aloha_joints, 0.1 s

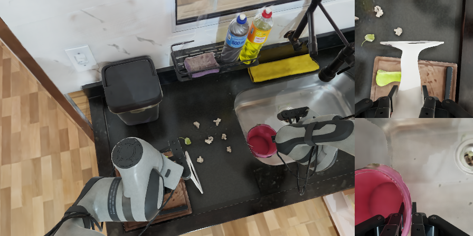R joints -49 35 28 -142 13 184 -40, 474 -449 -43, 27 13 -95, -1 -99 -14, 13. L joints -15 -1 -17 -146 -21 150 69, 397 33 143, -1 -22 -98, -100 -9 3, 42. Camera 221 41 1033, 38 -10 -92, -24 -97 0
[-0.264, -0.016, -0.293, -2.541, -0.360, 2.613, 1.205, 0.47, -0.860, 0.615, 0.480, -2.484, 0.229, 3.220, -0.703, 0.14]

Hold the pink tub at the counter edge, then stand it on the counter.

[-0.264, -0.016, -0.293, -2.541, -0.360, 2.613, 1.205, 0.03, -0.846, 0.631, 0.474, -2.482, 0.229, 3.236, -0.701, 0.00]
